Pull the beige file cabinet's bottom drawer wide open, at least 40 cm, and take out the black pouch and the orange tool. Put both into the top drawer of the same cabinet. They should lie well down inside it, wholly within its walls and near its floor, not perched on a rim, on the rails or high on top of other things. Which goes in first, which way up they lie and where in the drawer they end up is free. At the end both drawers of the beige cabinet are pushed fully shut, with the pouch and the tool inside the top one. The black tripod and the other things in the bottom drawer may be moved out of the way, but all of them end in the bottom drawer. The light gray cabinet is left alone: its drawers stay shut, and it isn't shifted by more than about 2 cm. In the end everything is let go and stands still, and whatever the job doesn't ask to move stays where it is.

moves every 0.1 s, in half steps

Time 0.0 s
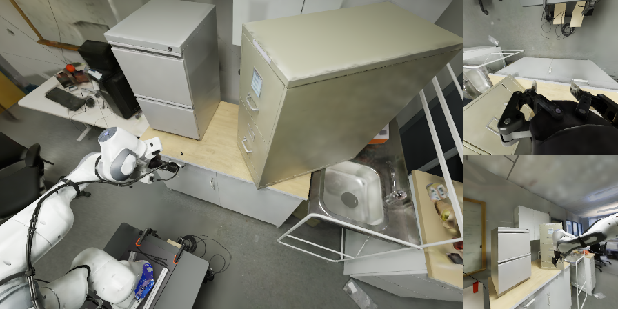C556 R428708360533593512411527538087e370631239

R524502514498496492460
R546506528495492484460
R572508543494486474460
R588508556493484471468
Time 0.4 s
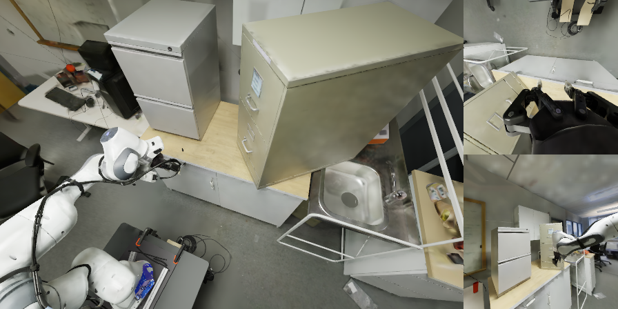C556 R434709362540591512412534533059e371630242

R585506557495486472478
R588504561493486471488
R588502563493484471500
R583500560495486472500
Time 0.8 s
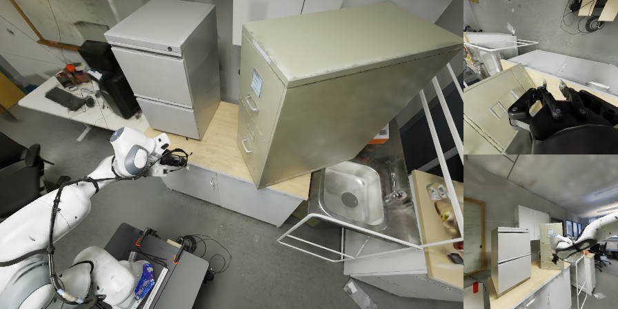C556 R446711369552585512416548525041e374629250

R584502563495486472500
R587502565496486470500
R582500562497488473500
R583502565497486473500
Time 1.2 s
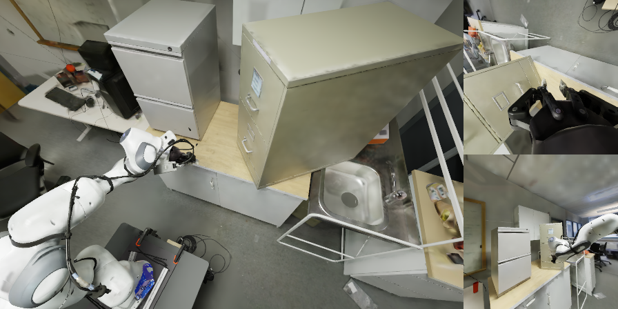C556 R457712375562577513422560516041e379629258

R586502567496486470500
R581500564497486473500
R582504567497486473500
R585502568497486473500
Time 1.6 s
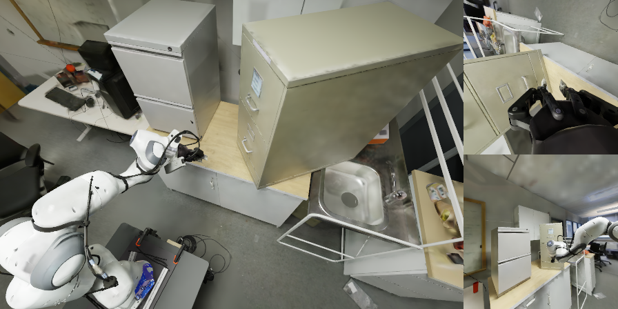C556 R469713382572568515430571508041e385629266

R580502566499486474500
R584504568499486474500
R585504568500484472500
R580502566499486474500
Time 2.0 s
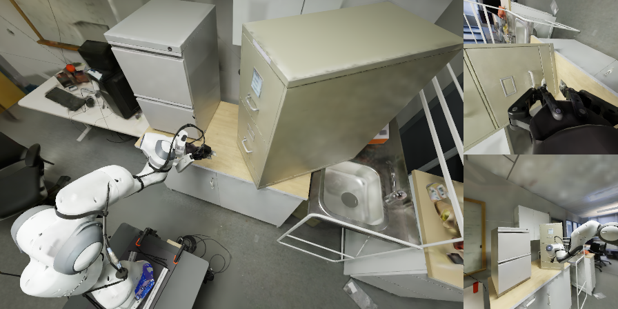C556 R480714389580558519441581500041e391631274

R584504568499484474500
R585504568499484474500
R583502565499486477500
R586506564499486477500
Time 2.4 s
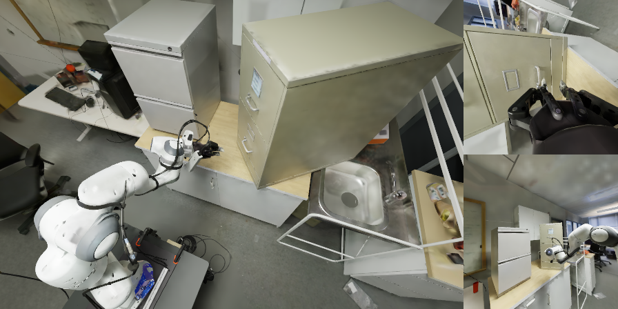C556 R491716396585547523453588494041e398634281

R590506564499484477500
R581506559498486478500
R585512557500488484500
R587514558501490487500
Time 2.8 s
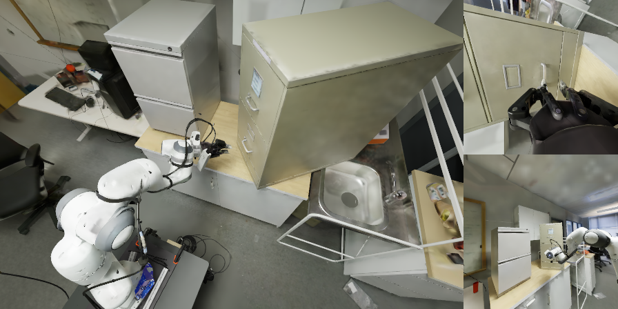C556 R502718402588538527463592489041e405639288

R573510550501492489500
R573514546504494493500
R568514543505494496500
R564514538505494498500
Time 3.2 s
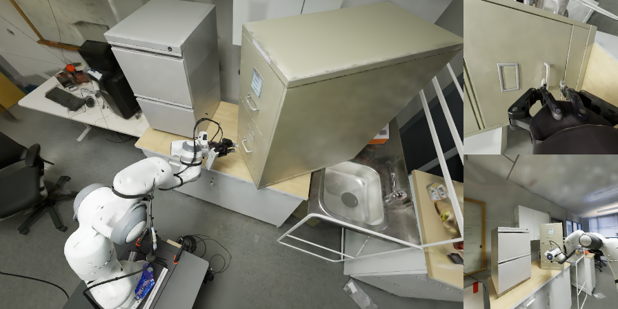C556 R512720407589535528467594487041e411643293

R558512535504496500500
R551510531
R545506530
R537504528
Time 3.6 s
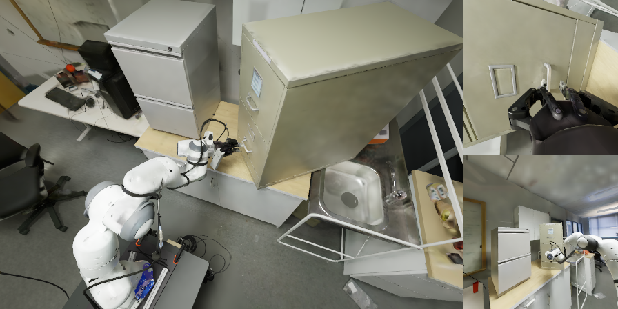C556 R518723409589535528466594489041e414647296

R534502526
R527500522
R526498519501494498500
R526498519499494497500
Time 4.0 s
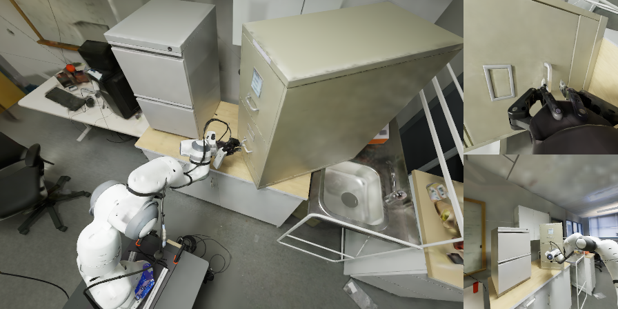C556 R520724411589535528466594489041e416649298

R529498518
R523498515
R519496515
R514496512
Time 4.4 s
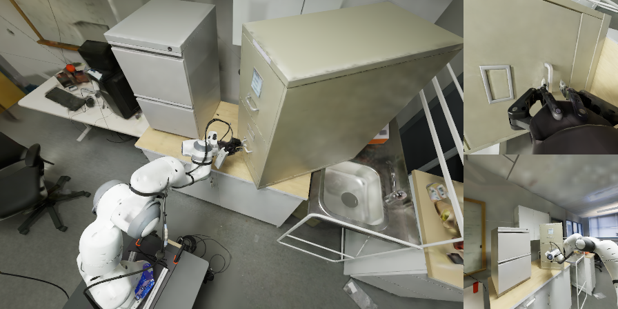C556 R522725411589535528467594490041e417650298

R512494511498494499460
R512492511498494499460
R512492511498494499461
R511494509498496499472
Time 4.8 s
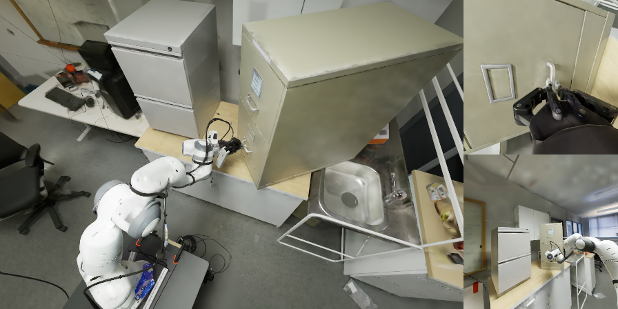C556 R523723412589535530467594489015e418650299

R506500506500498500482
R503506504500498500487
R503506504500498500487
R503506504500498500487
R503506504
R503506504
R503506504
R503506504
R503506504
R503506504
R503506504
R503506504
R503506504
R503506504
R503506504
R503506504
R503506504
R503506504
R503506504
R503506504
R503506504
R475506495
R447504484
R418506475
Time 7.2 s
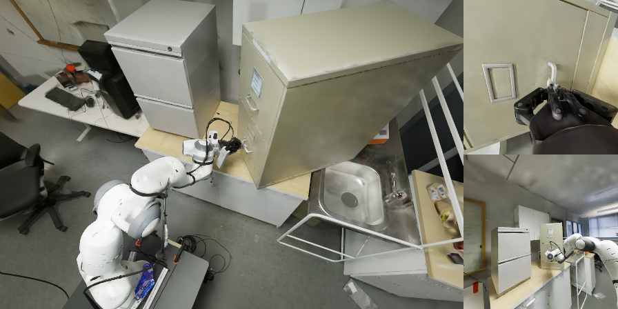C556 R523723412589534530468594488013e417650298

R414506473
R390506463
R369506456
R351504451
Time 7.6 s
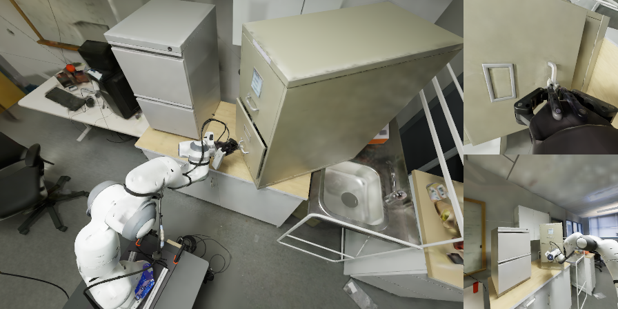C556 R517723410589534531468594488013e414647296

R365504454
R359504453
R357504452
R349504450
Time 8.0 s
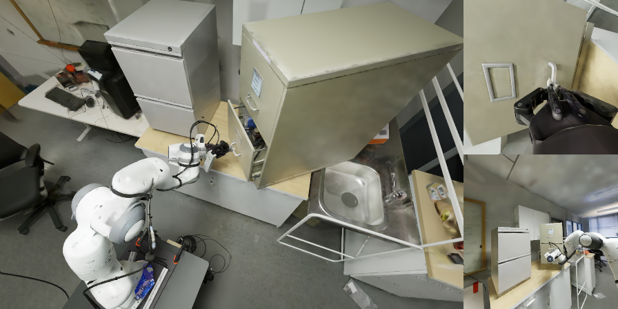C556 R505723406589534531469594488013e408642292

R369504456
R363504453
R359504453
R351504451
